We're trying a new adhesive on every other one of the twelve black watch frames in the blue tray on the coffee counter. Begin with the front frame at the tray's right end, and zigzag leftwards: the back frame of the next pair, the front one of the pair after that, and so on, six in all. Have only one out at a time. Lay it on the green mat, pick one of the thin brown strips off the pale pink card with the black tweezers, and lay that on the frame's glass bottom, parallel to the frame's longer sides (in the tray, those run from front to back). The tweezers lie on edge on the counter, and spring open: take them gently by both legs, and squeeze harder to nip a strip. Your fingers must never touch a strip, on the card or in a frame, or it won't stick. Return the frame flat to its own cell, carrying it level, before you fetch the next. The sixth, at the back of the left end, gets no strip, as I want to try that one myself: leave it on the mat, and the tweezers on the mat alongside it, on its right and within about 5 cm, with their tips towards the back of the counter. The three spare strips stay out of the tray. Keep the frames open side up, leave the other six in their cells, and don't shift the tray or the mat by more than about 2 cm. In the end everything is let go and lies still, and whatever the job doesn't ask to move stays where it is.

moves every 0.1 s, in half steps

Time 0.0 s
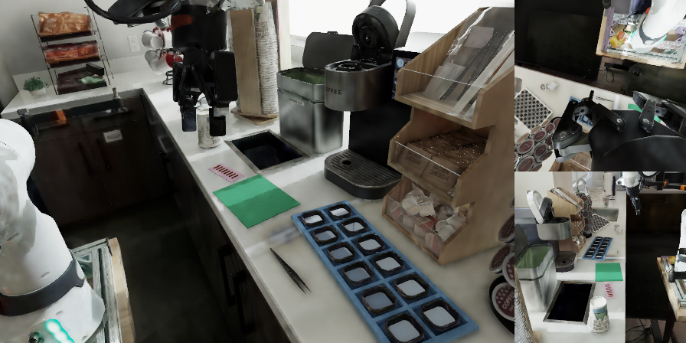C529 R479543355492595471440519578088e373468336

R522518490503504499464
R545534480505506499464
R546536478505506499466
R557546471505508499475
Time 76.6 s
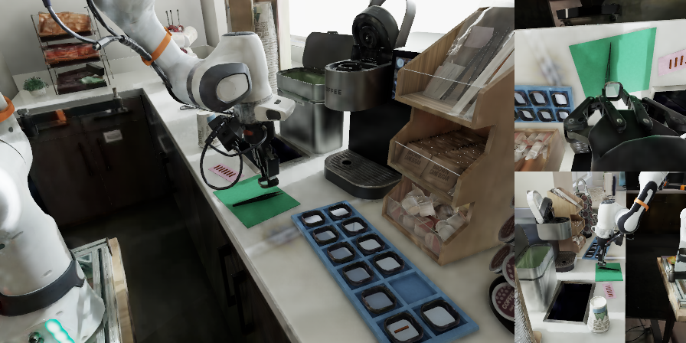C529 R501603423510599505467499594041e421467363

R471496548498506499490
R473506545498506499490
R480514537498506499490
R488520532498506499490
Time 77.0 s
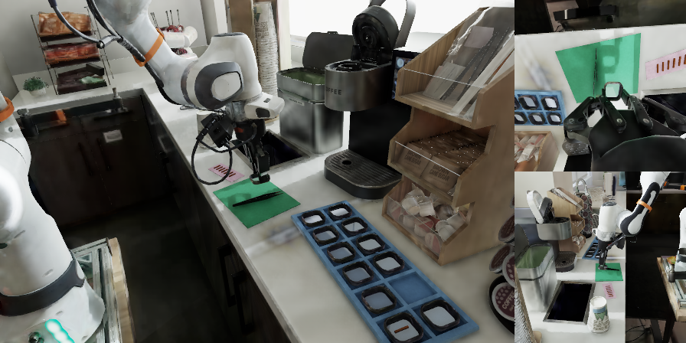C529 R495604430511599505467499594041e421467365

R495518525498506499490
R500520519498506499490
R504518516498506499490
R505518515
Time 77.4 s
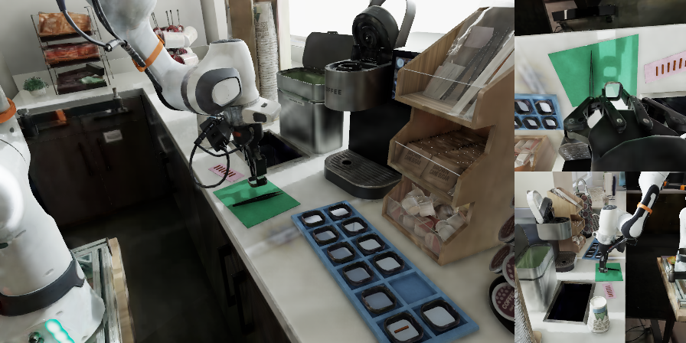C529 R493607432511599505467499595041e423468366

R506518513
R506512513
R509512512
R510514511
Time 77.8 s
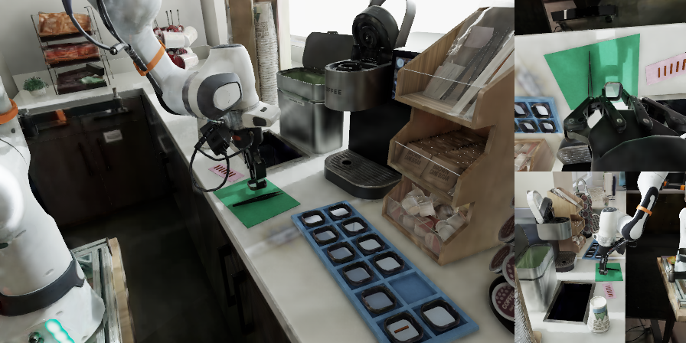C529 R493610432510599505468499595041e424469367

R510510511
R511506509
R511502509
R511498509
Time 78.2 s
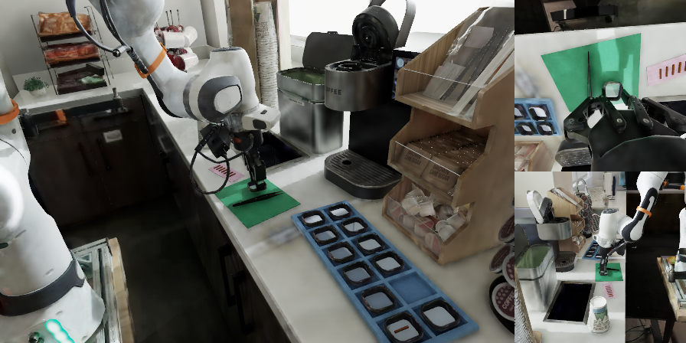C529 R493611432510599505467499595041e425469368

R511498509
R511498509
R511498509
R510498506
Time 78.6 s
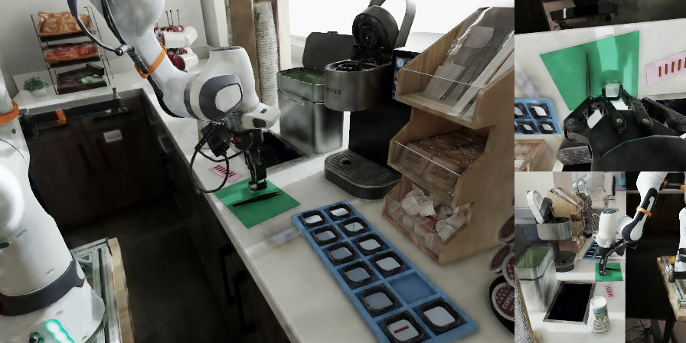C529 R494610433511599504469499595041e425470368

R508500502
hold
hold
R497500498
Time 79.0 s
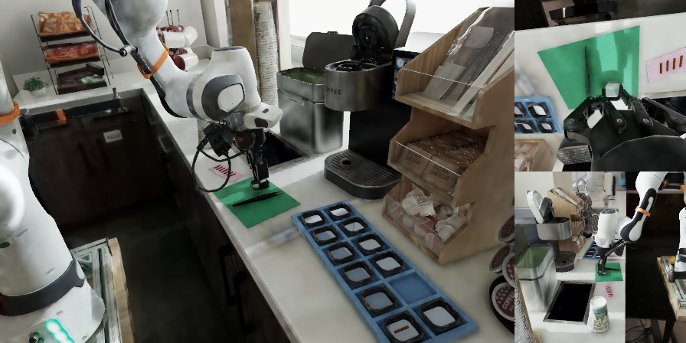C529 R495611434512599504470499595041e426470368

R495498497
R495498497
R498498496
R499498497
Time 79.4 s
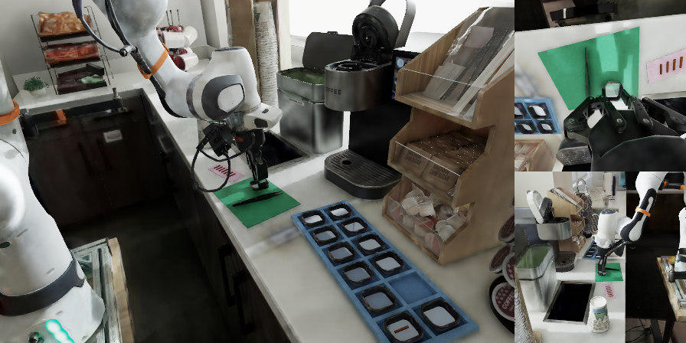C529 R494611434511599504470500595041e426470369

hold
hold
hold
R498496499501500498514
